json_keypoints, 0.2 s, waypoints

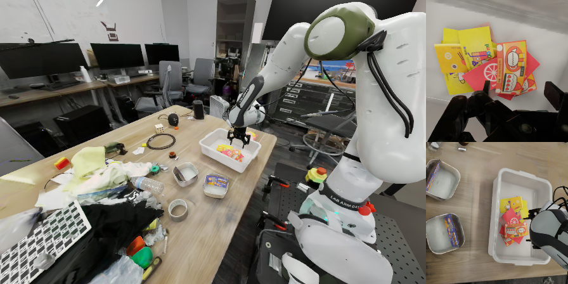R 475 -221 96, 0 0 -100, -100 -8 0, 75. Camera 276 507 657, 37 -72 -59, -87 -48 3
{"arm": {"points": [474.9, -221.0, 215.6, 522.4, -217.6, 95.5, 427.2, -225.3, 95.6]}}

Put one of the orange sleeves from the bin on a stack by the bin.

{"arm": {"points": [472.6, -221.5, 195.6, 522.4, -218.1, 76.5, 427.1, -225.2, 74.8]}}
